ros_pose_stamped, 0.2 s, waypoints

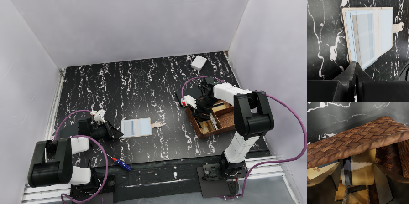R 292 -248 21, 1 40 -92, 99 -12 -4, 54. L 241 180 17, 49 -68 -54, -9 -66 75, 0. Camera -143 26 891, 54 -4 -84, -10 -99 -2
right_pose: {position: {x: 0.2921, y: -0.2483, z: 0.0213}, orientation: {x: -0.734, y: -0.648, z: -0.137, w: 0.149}}
right_gripper: {position: 0.0538}
left_pose: {position: {x: 0.2405, y: 0.1805, z: 0.0173}, orientation: {x: 0.876, y: 0.062, z: 0.250, w: 0.409}}
left_gripper: {position: 0.0000}

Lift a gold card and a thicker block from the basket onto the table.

right_pose: {position: {x: 0.2948, y: -0.2531, z: 0.0564}, orientation: {x: -0.733, y: -0.650, z: -0.138, w: 0.143}}
right_gripper: {position: 0.0486}
left_pose: {position: {x: 0.2348, y: 0.1843, z: 0.0080}, orientation: {x: 0.886, y: 0.071, z: 0.234, w: 0.395}}
